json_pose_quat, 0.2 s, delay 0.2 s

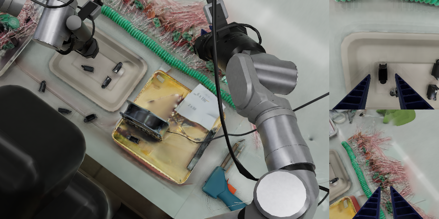R 518 -67 219, 35 61 -71, 87 -50 -1, 19. L 334 209 25, 14 0 -99, 7 -100 1, 46. Camera 156 -201 1197, 14 10 -98, 58 -81 0
{"right": {"position": [0.518, -0.067, 0.219], "rotation": [0.193, -0.801, -0.463, -0.328], "gripper": 0.019}, "left": {"position": [0.334, 0.209, 0.025], "rotation": [0.000, 0.997, 0.034, 0.068], "gripper": 0.046}}

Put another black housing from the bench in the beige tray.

{"right": {"rotation": [0.192, -0.801, -0.462, -0.328]}, "left": {"position": [0.334, 0.210, 0.031], "rotation": [-0.032, 0.994, -0.102, 0.030], "gripper": 0.050}}
